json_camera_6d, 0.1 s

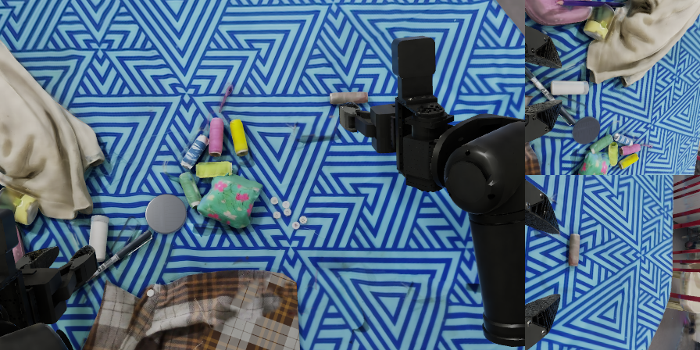R 174 -109 1114, -9 -32 94, 99 -11 6, 76. L -269 108 1034, 13 -30 94, 99 -5 -16, 42. Camera 1098, 0 -34 -94
{"right": {"position": [0.174, -0.109, 1.114], "rotation": [-0.086, -0.940, -0.332, 0.992, -0.112, 0.060], "gripper": 0.076}, "left": {"position": [-0.269, 0.108, 1.034], "rotation": [-0.096, -0.952, -0.292, 0.986, -0.052, -0.157], "gripper": 0.042}}

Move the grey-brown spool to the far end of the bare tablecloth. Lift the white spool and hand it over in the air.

{"right": {"position": [0.162, -0.120, 1.128], "rotation": [-0.062, -0.947, -0.315, 0.996, -0.080, 0.045], "gripper": 0.076}, "left": {"position": [-0.266, 0.102, 1.046], "rotation": [-0.099, -0.958, -0.268, 0.983, -0.053, -0.174], "gripper": 0.040}}
